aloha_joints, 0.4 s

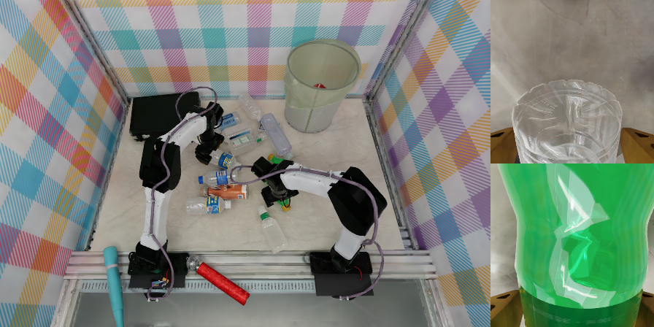R joints 45 100 59 -47 12 22, 237 -118 29, 17 -12 -98, 37 -91 18, 68. L joints -21 130 107 -65 0 -83, 419 146 40, 3 -1 -100, 89 -46 3, 68. Camera -159 -1 970, 50 1 -87, 0 -100 -2
[-0.365, 2.269, 1.875, -1.139, -0.007, -1.455, 0.73, 0.789, 1.742, 1.032, -0.818, 0.210, 0.389, 0.73]

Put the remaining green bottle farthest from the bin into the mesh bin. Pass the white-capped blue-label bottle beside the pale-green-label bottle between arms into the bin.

[-0.365, 2.298, 1.887, -1.134, 0.000, -1.460, 0.39, 0.775, 1.743, 1.020, -0.798, 0.203, 0.378, 0.38]
